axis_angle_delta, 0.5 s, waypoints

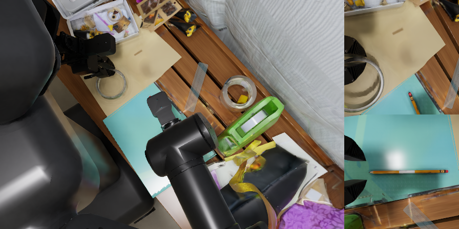R 232 -123 97, 1 9 -100, 100 -9 0, 30. L 190 177 54, 36 -20 -91, -49 -87 0, 8. Camera 156 -214 1119, 11 16 -98, 83 -55 0

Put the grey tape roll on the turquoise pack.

right position: -0.7 -4.2 5.0; rotation: 0.99 -0.11 -0.01 5.7; gripper: 5.4
left position: 0.4 -6.7 -0.2; rotation: -0.04 -0.03 -1.00 7.6; gripper: 0.0
